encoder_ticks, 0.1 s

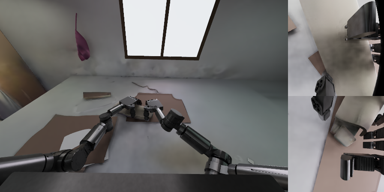R joints -69 112 -137 72 122 45 56, 581 -50 67, -3 16 -99, -95 31 8, 119, tips -60 -30 152, -101 -166 146, -75 -185 143, -6 -90 64. L joints -118 -104 -96 46 -83 -29 -72, 625 84 47, -17 -14 -98, 98 -15 -15, 110, tips -58 56 144, -91 186 128, -63 202 127, -11 105 33. Torso joints 10. Base. Camera 52 -1 660, 79 0 -61, 1 -100 1
1263,3318,491,2864,3432,2557,2685,119,-60,-30,152,-101,-166,146,-75,-185,143,-6,-90,64,706,861,953,2569,1103,1720,1233,110,-58,56,144,-91,186,128,-63,202,127,-11,105,33,10,0,0,2048

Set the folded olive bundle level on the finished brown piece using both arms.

1259,3329,505,2816,3382,2526,2733,121,-60,-31,152,-101,-166,146,-75,-185,143,-6,-90,64,710,863,953,2569,1103,1719,1231,60,-59,55,144,-92,187,127,-63,202,126,-11,105,33,10,0,0,2048
